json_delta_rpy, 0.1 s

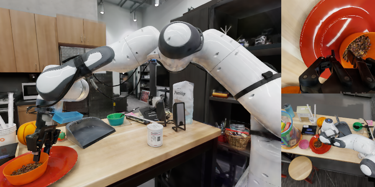R 578 488 41, -7 24 -97, -65 72 23, 40. Camera -28 519 344, 75 -65 -15, -65 -76 -1

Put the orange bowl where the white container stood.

{"arm": {"position": {"x": -0.1, "y": -0.4, "z": 0.5}}}
